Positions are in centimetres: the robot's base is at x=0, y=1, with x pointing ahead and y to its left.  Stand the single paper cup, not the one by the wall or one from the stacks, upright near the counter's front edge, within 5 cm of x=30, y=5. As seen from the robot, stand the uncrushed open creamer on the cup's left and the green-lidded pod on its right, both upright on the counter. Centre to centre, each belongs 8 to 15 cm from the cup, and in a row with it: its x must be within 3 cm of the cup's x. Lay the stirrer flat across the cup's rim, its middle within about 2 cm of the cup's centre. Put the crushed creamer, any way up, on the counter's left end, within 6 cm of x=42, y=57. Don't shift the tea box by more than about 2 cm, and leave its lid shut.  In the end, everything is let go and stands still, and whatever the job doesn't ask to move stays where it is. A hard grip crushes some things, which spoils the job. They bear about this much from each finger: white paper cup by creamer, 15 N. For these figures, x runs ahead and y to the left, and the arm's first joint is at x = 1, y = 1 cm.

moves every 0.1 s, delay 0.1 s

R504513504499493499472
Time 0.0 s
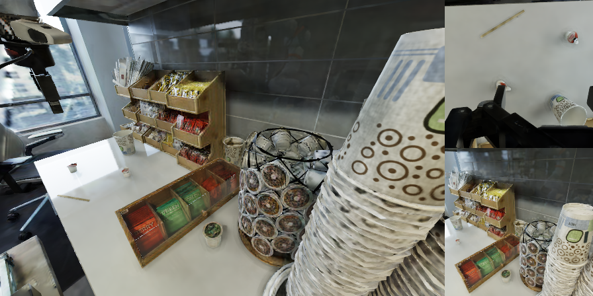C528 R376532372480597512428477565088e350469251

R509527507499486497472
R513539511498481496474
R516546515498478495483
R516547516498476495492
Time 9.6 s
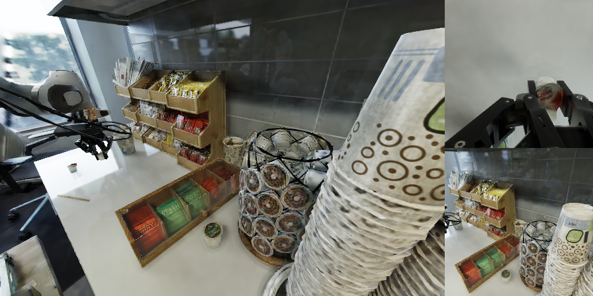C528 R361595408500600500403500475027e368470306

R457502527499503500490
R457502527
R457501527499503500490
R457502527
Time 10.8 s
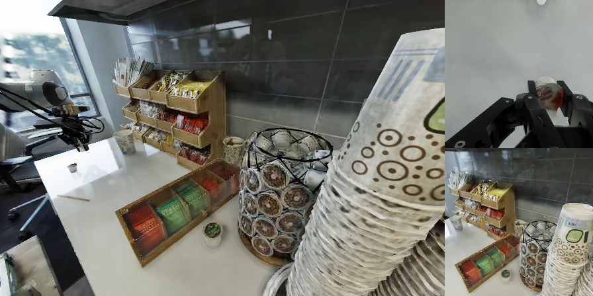C528 R324595428500600499401500483027e361482324

R468506521
R475512517
R482516513
R486518511500501500490
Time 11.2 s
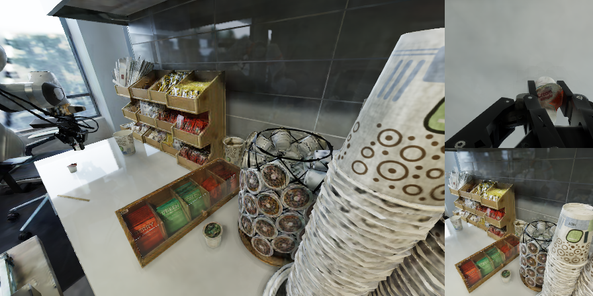C528 R316598433500600499401500485027e358487330

R488517509
R489514508
R491512507
R493511506
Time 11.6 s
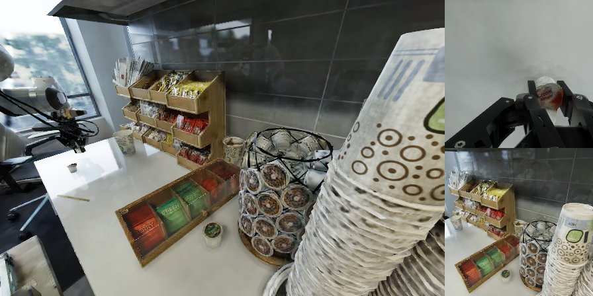C528 R314602434500600498401499486027e358490333

R494509506
R495509506
R495510506
R494509506
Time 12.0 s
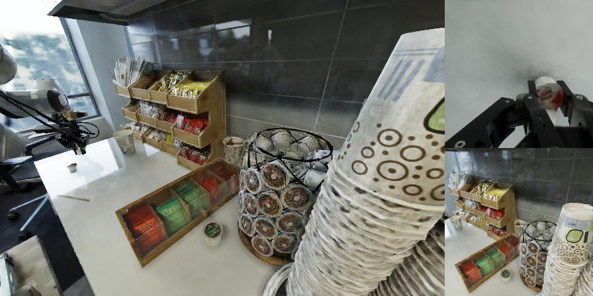C528 R314604434500600497401500486027e357491334

R494507506
R494505506
R494503506
R495502506
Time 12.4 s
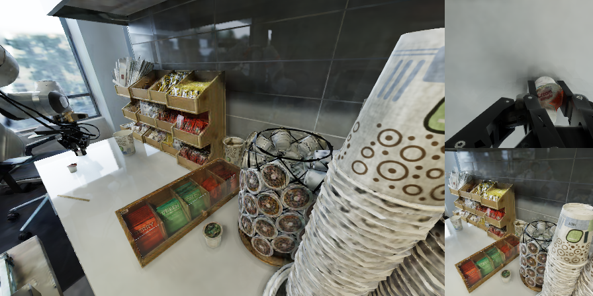C528 R314606434500600497401500486027e357491334

R495502504
R497501502
R498501501
hold
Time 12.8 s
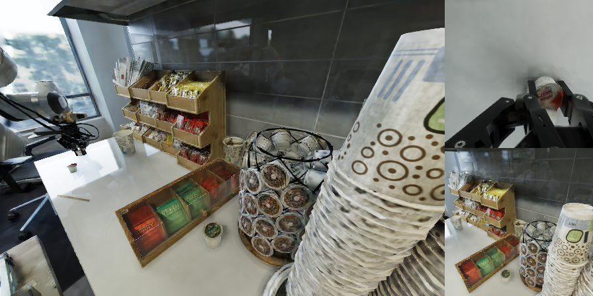C528 R313606435500600499401500485027e356492335

hold
hold
R501499500500500500533
R501497500500500500533
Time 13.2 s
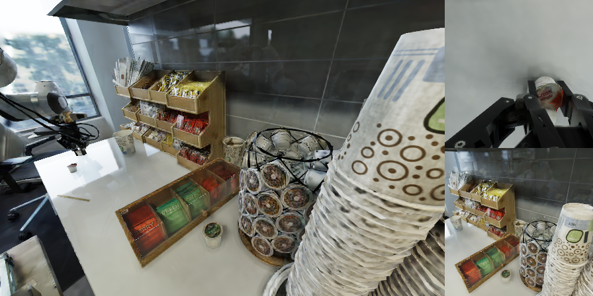C528 R313606435500600499401500485027e356492335

R501482500500500500533
R500468499500500500525
R504458490499500500517
R509453478498501500508
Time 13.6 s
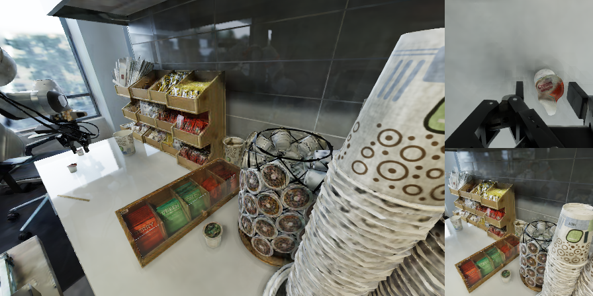C528 R313602437500600501401500486060e356490333

R515462462497501500500
R521473450497502500500
R526485439497502500500
R528491435497502501500
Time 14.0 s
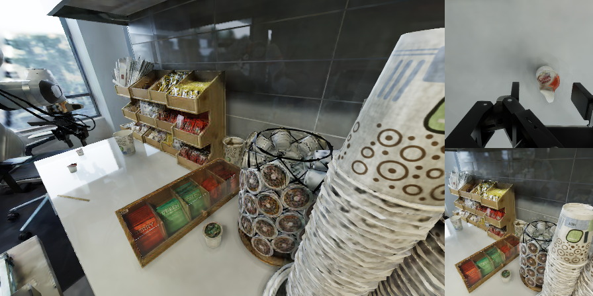C528 R317594431501600500401501488060e358484327

R528493435
R528493436499501501500
R527493439
R524493443500500501500
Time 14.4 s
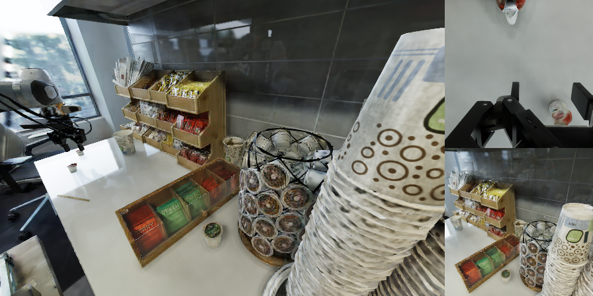C528 R324593418500600499400500492060e360477317

R520493449
R515493461
R512494466500499500500
R511495470
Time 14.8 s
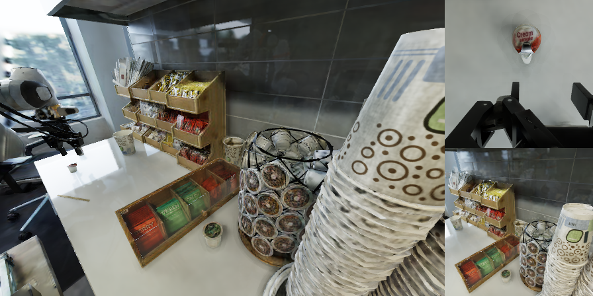C528 R328593409501600499400500493060e361472309

R509496472
R509496474500499501500
R508496476
R508495477
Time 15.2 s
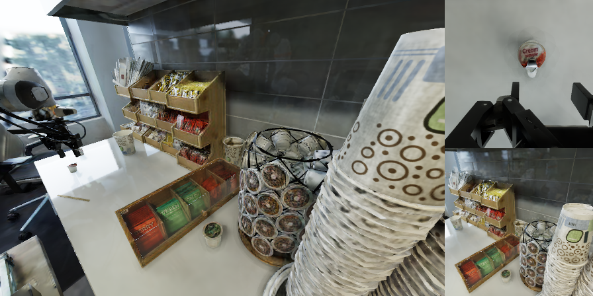C528 R330593405501600499400501494060e361470306

R508495477
R508495477500499501500
R507496480
R505496483
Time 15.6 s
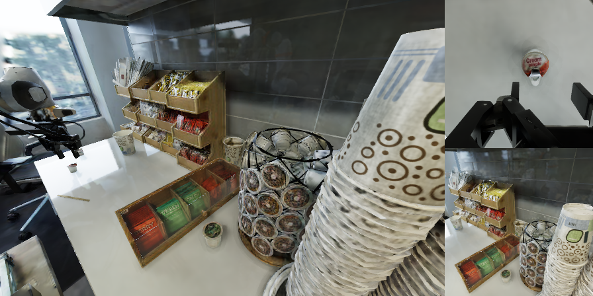C528 R332592403501600499400501494060e361469303

R504496485
R503497487
R503497487
R503497487
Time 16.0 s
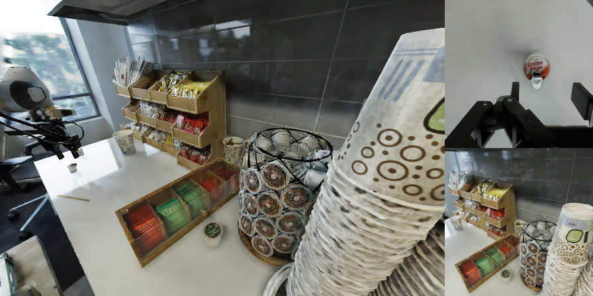C528 R332592402500600499400500494060e361469302

R503496489
R502497492
R501497496
hold
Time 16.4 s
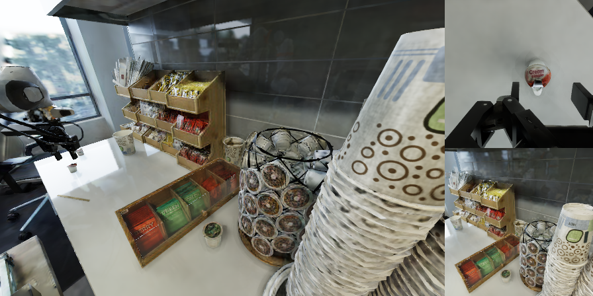C528 R333591399500600499400500493060e361468299

hold
R499502502
R499502502
R499502502
R499502502
R499502502
R499502502
R499502502
R499502502
R499501502
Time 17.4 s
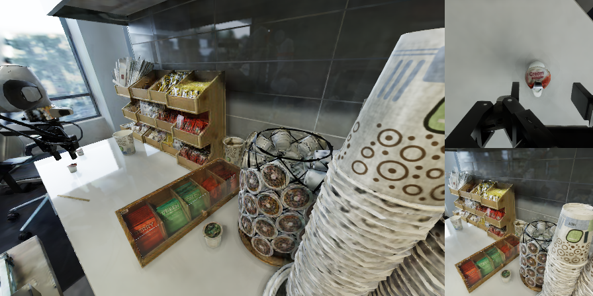C528 R333591399500600499400500493060e361468299

R499500502
R500500502
R500499502
R500499502
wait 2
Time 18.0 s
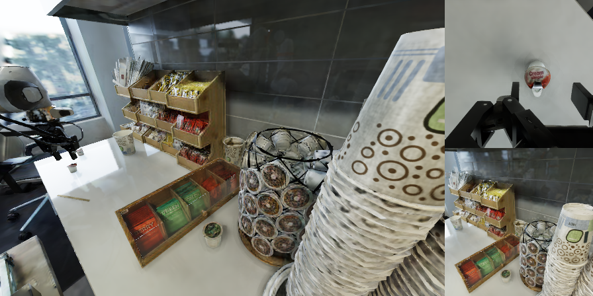C528 R333591399500600499400500493060e361468299

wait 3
R502511500
R503519501
R504521502
R504522501
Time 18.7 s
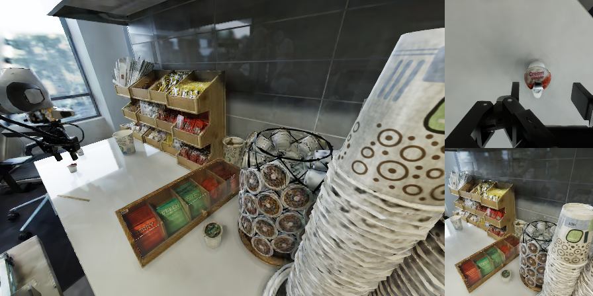C528 R332595399499600498400499493060e361469301

R504521500
R504518499
R504516498
R505514497
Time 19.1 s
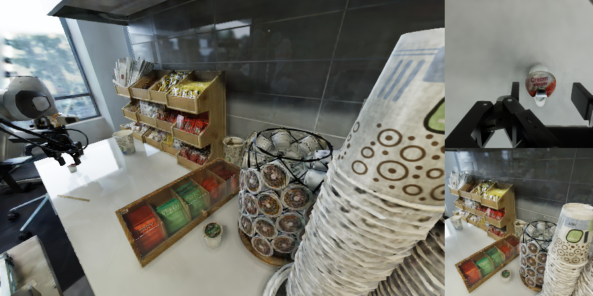C528 R332600400498600497400498493060e362470305

R505510497
R505509496
R504509496
R504510496
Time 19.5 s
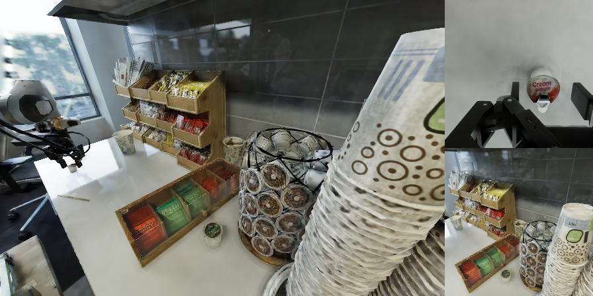C528 R333603400498600497400498493060e362471307

R504510496
R504508496
R504505496
R504503497502501498500
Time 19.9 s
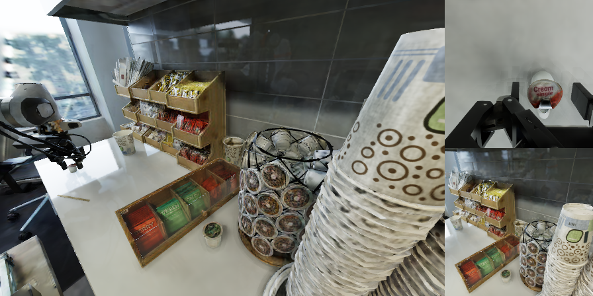C528 R333605399498600497400498492060e362471308

R504502497502501498500
R504501497502501498500
R504502496
R504501496
